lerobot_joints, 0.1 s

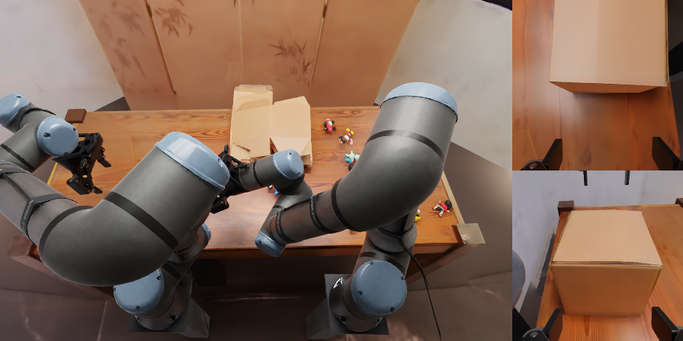R joints -27 -105 -141 28 111 -16, 282 172 150, 3 82 -57, 100 -4 0, 88. L joints -32 -76 -122 -85 82 151, 307 454 181, 0 -26 -97, -100 4 -1, 87. Camera -159 7 983, 53 0 -85, 1 -100 0
{"right_j1.pos": -27.4, "right_j2.pos": -105.1, "right_j3.pos": -140.7, "right_j4.pos": 28.2, "right_j5.pos": 110.6, "right_j6.pos": -15.5, "right_grip.pos": 100, "left_j1.pos": -31.6, "left_j2.pos": -76.4, "left_j3.pos": -121.8, "left_j4.pos": -84.6, "left_j5.pos": 82.4, "left_j6.pos": 151.1, "left_grip.pos": 99}

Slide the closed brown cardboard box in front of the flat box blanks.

{"right_j1.pos": -27.4, "right_j2.pos": -105.2, "right_j3.pos": -140.7, "right_j4.pos": 28.3, "right_j5.pos": 110.7, "right_j6.pos": -15.6, "right_grip.pos": 95, "left_j1.pos": -31.6, "left_j2.pos": -76.4, "left_j3.pos": -121.8, "left_j4.pos": -84.6, "left_j5.pos": 82.4, "left_j6.pos": 151.1, "left_grip.pos": 95}
